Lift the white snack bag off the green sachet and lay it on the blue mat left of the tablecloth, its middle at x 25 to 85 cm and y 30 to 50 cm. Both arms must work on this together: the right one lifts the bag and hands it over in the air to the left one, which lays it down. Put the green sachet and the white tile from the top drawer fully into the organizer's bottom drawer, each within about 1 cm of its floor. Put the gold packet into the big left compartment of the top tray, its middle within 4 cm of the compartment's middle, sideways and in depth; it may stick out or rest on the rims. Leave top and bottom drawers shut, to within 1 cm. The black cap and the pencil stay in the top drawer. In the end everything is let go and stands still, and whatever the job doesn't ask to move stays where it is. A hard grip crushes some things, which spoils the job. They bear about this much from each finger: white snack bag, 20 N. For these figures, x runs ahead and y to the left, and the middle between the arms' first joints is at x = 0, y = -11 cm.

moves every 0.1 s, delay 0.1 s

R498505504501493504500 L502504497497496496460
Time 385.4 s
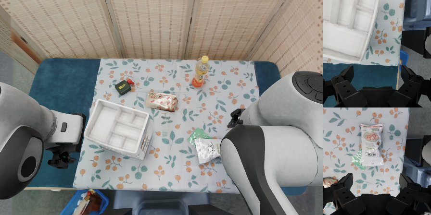C567 R556641281498600498500498400085e560555164 L431639277498600500501500400085e435555159

R497510507503487509500 L504509494494491491460
R495515510504481513500 L506513492490487487463
R493521511504478515500 L506517490488484485473
R491524511504477516500 L507518490487484484483
R489525511504476516500 L507517491486483484493
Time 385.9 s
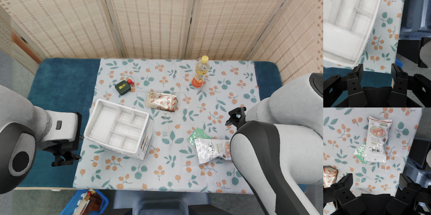C567 R556643284487599501517503402085e564555166 L432642275510599494511493401048e434554162

R489524512504476516500 L508516491486484484500
R489524512504476516500 L508515491486484484500
R490524513504476515500 L509514492486484484500
R490523513504476515500 L509513492486483484500
R491522515504476515500 L508513492486483484500
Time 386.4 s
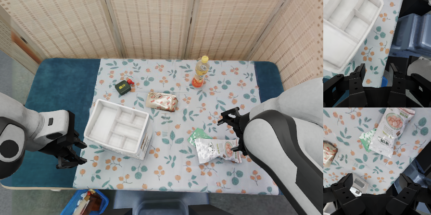C567 R553650287468595500543514411085e571552173 L435648272531594485526477406044e432551168

R491521516504476515500 L508513491486483484500
R493521518504477515500 L508514491486484484500
R493522519504477514500 L509515491486484484500
R494522519504476514500 L509516490486484484500
R494522518504476514500 L509516489486484484500
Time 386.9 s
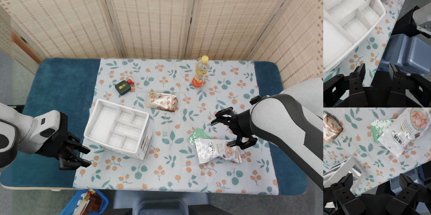C567 R550657291450586494564532430085e574549188 L437653269554582481538457418044e430549176

R494522517503475514500 L509516489486484484500
R494522517503475514500 L510516489486484484500
R494523517503475514500 L510516489487483483500
R495524518503475514500 L510515489487483483500
R495526518503474514500 L509515489487483483500
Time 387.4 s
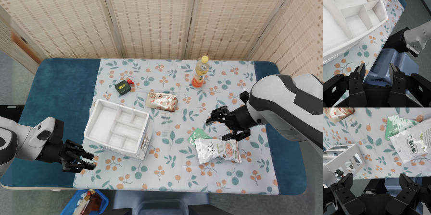C567 R548663295439578484573547450085e571548206 L439658267570569483542441431044e428547183

R496527519503474513500 L509515489487484483500
R496528519503474513500 L509515489487484483500
R496529518503474513500 L509515490487484483500
R497529516502475514500 L509515490487485483500
R497530514502475515500 L509515491488485482500
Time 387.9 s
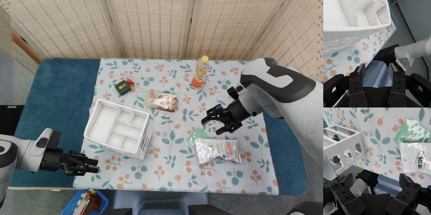C567 R545670300434568469575562476085e558552230 L441663263584553490541424450044e426547192

R498530512503475515500 L509515491489485482500
R498529511503476516500 L508515491489484482500
R498528509503476516500 L508516491489484482500
R498527508503476517500 L507515491489484482500
R498527506503476517500 L507516491490484483500
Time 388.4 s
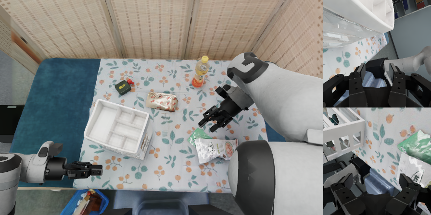C567 R543680302435558451566575503085e551564251 L444669260594533502532410470044e422548204

R499527504503476517500 L507516492490484483500
R500528500502475517500 L507516492490484483500
R502528497502475516500 L506516492490484482500
R502526496502476515500 L506515492490484483500
R503523497502478514500 L504514493491486485500
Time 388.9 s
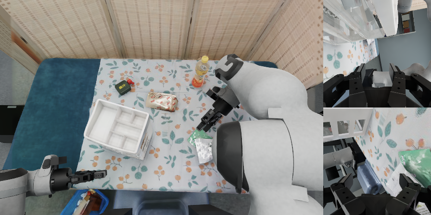C567 R541689302440550438549585522085e549574261 L446673258597517516519403486044e418551217

R503518497501481512500 L504513494493487487500
R504511499500487509500 L503509497496491491500
R504509499500489508500 L502507498497492492500
R505507499500490507500 L502505499497492493500
R505507498500489507500 L502504499497492492500
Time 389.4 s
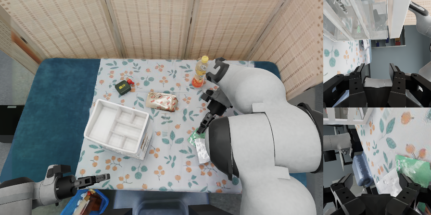C567 R541695301447546429534588532085e548582267 L447677256596508526509400496044e413556229

R504508497499489507500 L503505498497492492500
R503509497499489508500 L504506498497492492500
R503508498499491506500 L504505498498493494500
R504506498498494505500 L504504499499495495500
R505503499498496503500 L504501500500496496500
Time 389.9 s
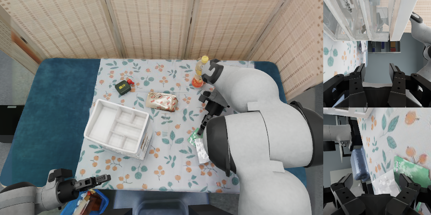C567 R541698300452545424525589537085e548585269 L447679255595503532502400501044e410560234

R505500499498497503500 L503500501501497497500
R505499499498497503500 L503499502501497498500
R504499499498497502500 L503499502501498498500
R503500500498498502500 L503500501
R502501500 L503500500
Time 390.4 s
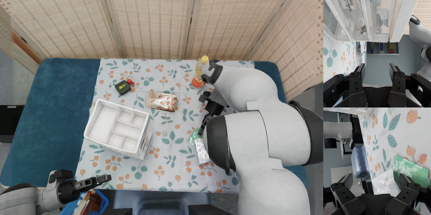C567 R542698300453543423522590537085e549586270 L448678255594501534501400501044e410561235

hold
hold
hold
hold
hold
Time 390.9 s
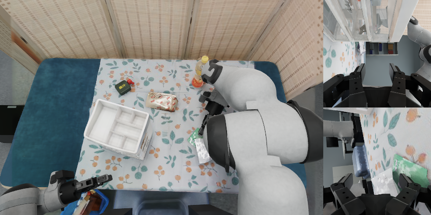C567 R542699300453542422521591536085e549588271 L448679255594500535500400500044e409562236

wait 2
R496506493
R492513487
R488513481
R487512478500501500500
R486510477
R486507478501501499500
R484504478501502499500
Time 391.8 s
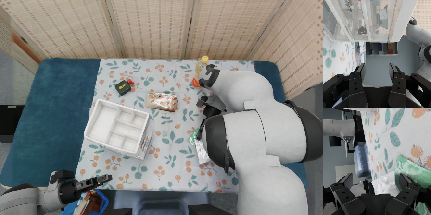C567 R539701295453538420520592533085e549588271 L448679255594500535500400500044e409562236

R483501478501502500500
R486500483502502500500
R489500489503502499500
R495500498499503502483
R499499504495503504483
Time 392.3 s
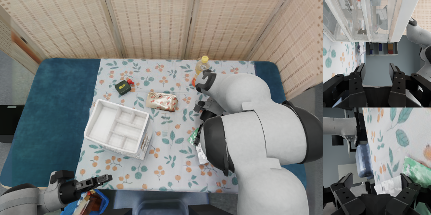C567 R536702290454536419519593531082e548588271 L448679255594500535500400500044e409562236

R501498506492503506469
R503499509490503508478
R504503510490503507469
R504505510492502506478
R502505508494502504471
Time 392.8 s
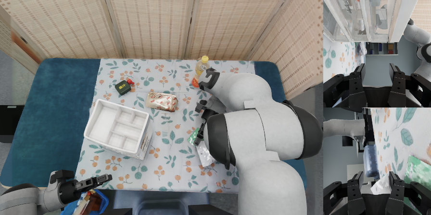C567 R538700291451525417513597522043e551592273 L448678255594500535500400500044e409562236

R500504507495501503480
R499502506496501502477
R499501506496501502486
R499499505496501503489
R499496504495501503495
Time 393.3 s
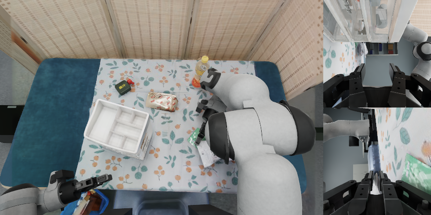C567 R539700292450518415509598515008e553598276 L448678255594500535500400500044e409562236

R500489503492501504500
R500482503490501505500
R499472503492509505500
R498464504495517504500
R490462502496524502500
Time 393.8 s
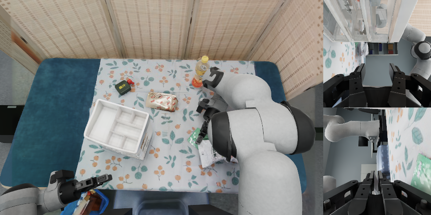C567 R539695292447508415503600508008e556599277 L448678255594500535500400500044e409562236

R483459498497529502500
R471464490497530501500
R461472484498531501500
R451483479498531500500
R446490475497531499500
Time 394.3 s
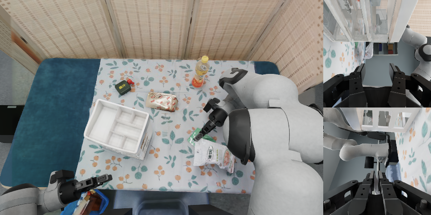C567 R533684292422500437497600505008e561588271 L448678255594500535500400500044e409562236

R444493473497531499500
R444494473497531499500
R458495478498523498500
R459495478499523498500
R458495479499524498500
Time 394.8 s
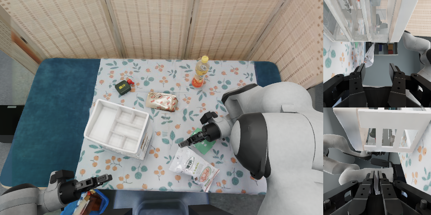C567 R518683285408496462494600502008e560578265 L448678255594500535500400500044e409562236

R467497483499520497500
R464497479499521497500
R461498479499524498500
R468498483499519497500
R465499478498520497500
